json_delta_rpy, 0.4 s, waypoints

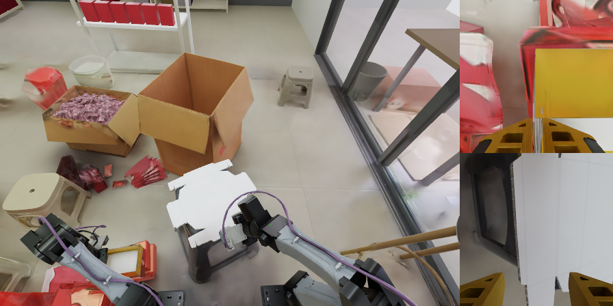R 220 -59 569, 36 37 -86, 80 35 48, 43. L 194 551 263, -6 -2 -100, 11 -99 2, 3. Camera -65 -1 1345, 63 -4 -77, -5 -100 2

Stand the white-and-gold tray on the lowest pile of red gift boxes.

{"right": {"position": {"x": -0.1, "y": 0.1, "z": 0.0}, "rotation": {"roll": 0.1, "pitch": 0.0, "yaw": -0.1}}, "left": {"position": {"x": 1.9, "y": 3.2, "z": -4.7}, "rotation": {"roll": 0.6, "pitch": -0.4, "yaw": -0.2}, "grip": 0.00}}
